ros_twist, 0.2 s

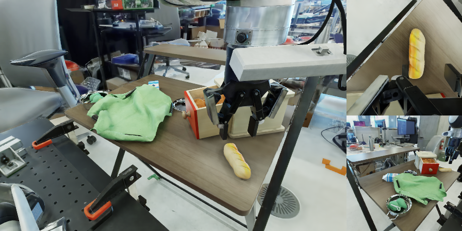R 543 -229 85, 0 0 -100, -78 62 0, 55. Camera 239 -361 315, 60 61 -52, 70 -72 -4

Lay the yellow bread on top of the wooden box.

twist: {linear: {x: 0.003, y: -0.004, z: -0.119}, angular: {x: 0.00, y: 0.00, z: 0.00}}
gripper: {position: 0.056}
